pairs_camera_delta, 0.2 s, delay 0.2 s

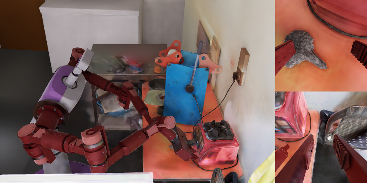R 279 310 1491, 66 58 48, 11 56 -82, 31. L 256 337 1795, 47 56 68, 46 50 -73, 92. Base. Camera 1332, 0 -83 -56

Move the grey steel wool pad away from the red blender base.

R: position x=+0 y=+0 z=+0 rotation rx=+0.0 ry=+0.0 rz=+0.1 grip=-1 | L: position x=-10 y=-21 z=+25 rotation rx=-3.3 ry=-5.4 rz=+3.3 | base forward=+0 left=+0 turn_left=+0.0
